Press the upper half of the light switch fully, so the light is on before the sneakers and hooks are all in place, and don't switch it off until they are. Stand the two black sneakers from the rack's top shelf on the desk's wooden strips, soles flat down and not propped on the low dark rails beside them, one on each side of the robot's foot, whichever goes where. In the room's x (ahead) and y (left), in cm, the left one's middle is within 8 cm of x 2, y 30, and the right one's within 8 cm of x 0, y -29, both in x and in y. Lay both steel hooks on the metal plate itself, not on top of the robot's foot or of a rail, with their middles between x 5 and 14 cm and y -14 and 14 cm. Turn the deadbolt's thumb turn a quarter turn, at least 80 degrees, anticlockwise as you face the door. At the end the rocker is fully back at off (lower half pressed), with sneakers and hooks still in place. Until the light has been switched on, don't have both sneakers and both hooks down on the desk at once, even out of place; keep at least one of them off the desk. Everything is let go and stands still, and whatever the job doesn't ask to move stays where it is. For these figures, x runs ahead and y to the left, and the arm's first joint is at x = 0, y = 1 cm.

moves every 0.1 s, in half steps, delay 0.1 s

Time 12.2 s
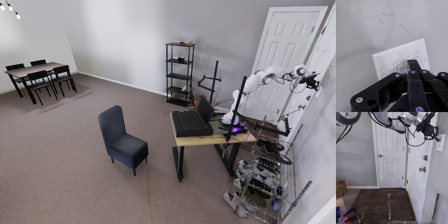C532 R919681650554567448458574552000e766648668

R513496490
R512498489
R514500488
R514502488
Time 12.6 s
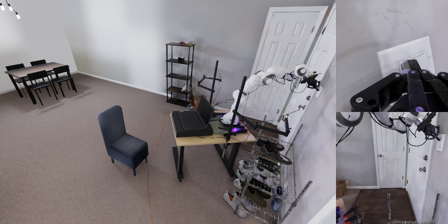C532 R920680649554566448458575551000e767649668

R514502488
R514502488
R513502486
R513502486
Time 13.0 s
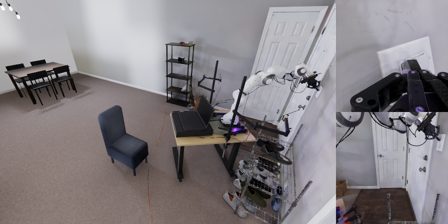C532 R920680649553567448457574551000e767649668

R514502488
R513502486
R513502486
R514502488
R514502488
R513502486
R514502488
R513502486
R514502488
R497502506
R480504525
R468516557505502488500
R457530586507504480500
R462558611513508463500
